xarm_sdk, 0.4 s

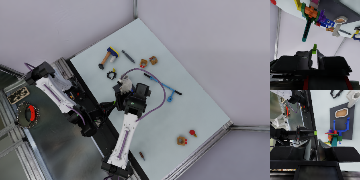R 208 -22 247, -30 64 -71, 86 -14 -49, 29. L 179 -4 197, 85 -15 -50, -5 93 -36, 17. Camera 217 -169 955, 15 21 -97, 81 -59 0
right.set_servo_cartesian([208.1, -21.5, 247.3, -145.3, -30.7, 61.1])
right.set_gripper_position(288)
left.set_servo_cartesian([178.5, -3.9, 197.2, -144.5, 51.8, -147.9])
left.set_gripper_position(170)

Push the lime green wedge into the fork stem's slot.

right.set_servo_cartesian([206.4, -0.4, 223.3, -146.5, -31.6, 61.1])
right.set_gripper_position(284)
left.set_servo_cartesian([178.2, -4.1, 195.5, -145.1, 51.5, -148.6])
left.set_gripper_position(24)
